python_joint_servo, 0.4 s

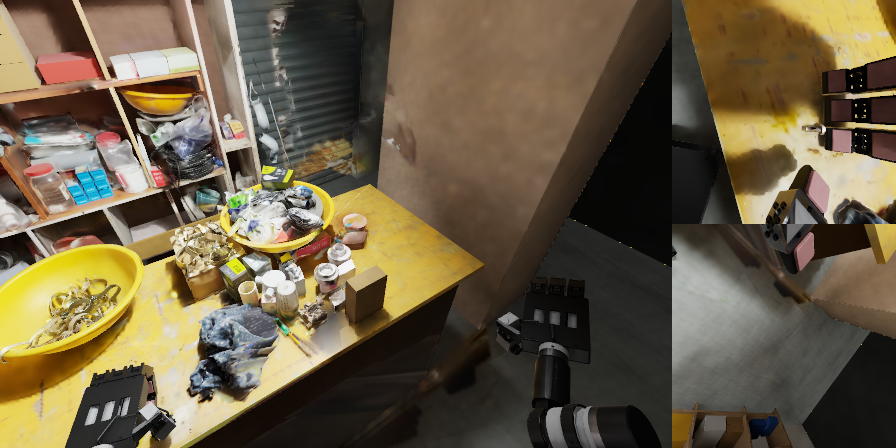R joints 97 -89 -98 -108 -61 48 32, 517 -474 144, 76 18 -62, 19 -98 -6, 117, tips -37 85 167, 69 210 227, 67 239 202, 64 257 170. L joints 86 64 128 107 56 -60 104, 425 407 19, 64 -57 -52, -46 -82 34, 44, tips -20 -100 154, -24 -142 157, -29 -164 133, -34 -182 107. Torso joints 80. Base. Camera 112 -4 816, 78 -2 -62, -3 -100 0
right.servo_j([1.698, -1.548, -1.719, -1.882, -1.069, 0.833, 0.563])
right.gripper.move(0.117)
right.move_thumb(-0.037, 0.085, 0.167)
right.move_index(0.069, 0.210, 0.227)
right.move_middle(0.067, 0.239, 0.202)
right.move_ring(0.064, 0.257, 0.170)
left.servo_j([1.504, 1.116, 2.239, 1.868, 0.984, -1.039, 1.821])
left.gripper.move(0.044)
left.move_thumb(-0.020, -0.100, 0.154)
left.move_index(-0.024, -0.142, 0.157)
left.move_middle(-0.029, -0.164, 0.133)
left.move_ring(-0.034, -0.182, 0.107)
torso.move(0.080)
base.move(0.000, 0.000, 0.000)

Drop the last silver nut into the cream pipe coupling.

left.servo_j([1.544, 1.123, 2.261, 1.889, 1.033, -1.062, 1.801])
left.gripper.move(0.043)
left.move_thumb(-0.021, -0.100, 0.154)
left.move_ring(-0.035, -0.182, 0.107)
base.move(0.000, 0.000, 0.001)
